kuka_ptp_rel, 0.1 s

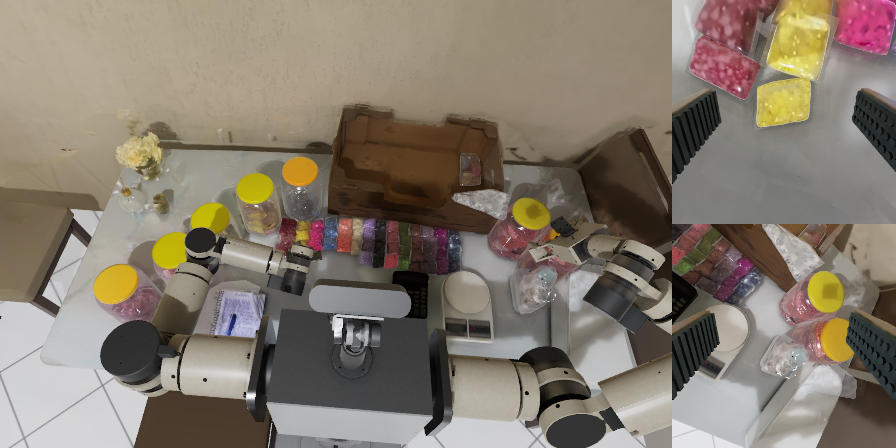R joints 66 42 158 112 104 -81 -157, 335 -437 461, 57 -1 -82, 50 -79 35, 76. L joints -2 95 9 -92 -66 91 -117, 416 169 58, 36 12 -93, 31 -95 0, 76. Camera -172 32 1280, 52 2 -86, 8 -100 2

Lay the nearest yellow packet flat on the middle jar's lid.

L: PTP_REL {A1 0.06, A2 -0.05, A3 -0.03, A4 0.06, A5 0.05, A6 0.00, A7 0.08}
